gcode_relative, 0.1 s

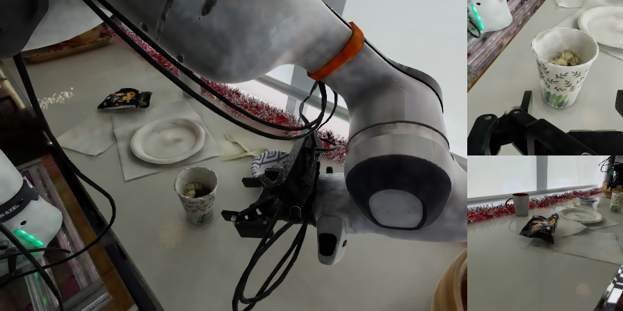R 340 -326 111, -32 83 -46, 93 36 -1, 88. Camera 132 -534 494, 52 53 -68, 73 -68 3

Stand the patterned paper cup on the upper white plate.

G91 G1 X-4.8 Y12.6 Z-7.4 A0.0 B0.0 C0.0 S87.4
